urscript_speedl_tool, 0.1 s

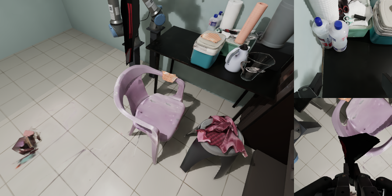R -92 216 956, -1 100 0, 17 0 -99, 9. L 449 369 1506, 40 87 -30, -61 0 -80, 88. Camera 802, 1 78 63, 100 -1 0

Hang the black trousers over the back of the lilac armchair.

speedl(in_tool([-0.233, -0.011, 0.005, 0.01, 0.00, -0.23]), a=5) # right
rq_move(254) # right
speedl(in_tool([0.000, 0.000, 0.000, 0.00, 0.00, 0.00]), a=5) # left
rq_move(0) # left
